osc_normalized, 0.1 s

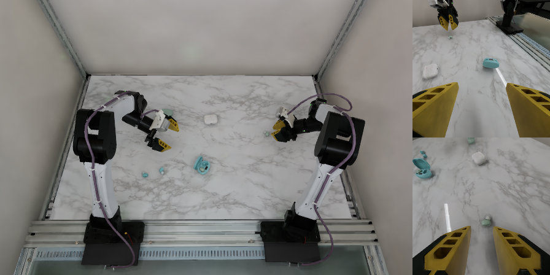R 394 -297 49, 21 73 -65, 93 -36 -11, 38. L 322 113 109, -28 -85 -44, -95 31 0, 76. Camera -164 1 956, 50 -1 -86, -1 -100 1

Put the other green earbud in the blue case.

[0.016, -0.022, -0.004, -0.001, -0.026, 0.018, 0.19, 0.000, 0.000, 0.000, 0.000, 0.000, 0.000, -0.63]
